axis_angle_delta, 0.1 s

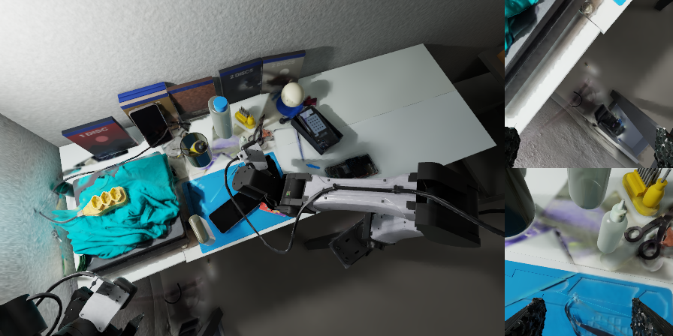R 350 -134 93, 73 -10 -67, -9 -100 5, 57. L 212 275 190, 14 -30 -94, -91 -42 0, 88. Camera 147 -1 768, 27 -19 -94, -56 -83 1

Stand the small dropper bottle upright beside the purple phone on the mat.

right position: 1.1 -0.9 0.4; rotation: 0.49 -0.35 0.80 5.1; gripper: 5.8
left position: 0.0 0.0 0.0; gripper: 8.8
